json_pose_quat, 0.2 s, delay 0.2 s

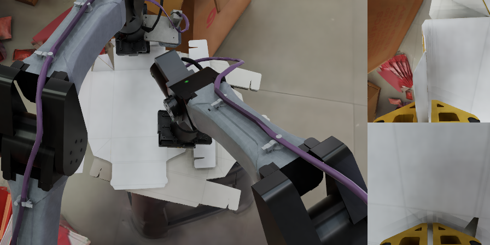R 324 42 17, -3 17 -98, 12 -98 -18, 0. L 533 155 54, 28 4 -96, -95 -13 -28, 2. Camera 118 7 700, 34 4 -94, 10 -99 0
{"right": {"position": [0.324, 0.042, 0.017], "rotation": [0.088, -0.994, -0.060, 0.010], "gripper": 0.000}, "left": {"position": [0.533, 0.155, 0.054], "rotation": [0.107, -0.747, 0.649, -0.092], "gripper": 0.002}}

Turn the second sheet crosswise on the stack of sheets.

{"right": {"position": [0.324, 0.048, 0.007], "rotation": [0.098, -0.993, -0.061, 0.008]}, "left": {"position": [0.517, 0.152, 0.041], "rotation": [0.080, -0.747, 0.657, -0.066], "gripper": 0.000}}
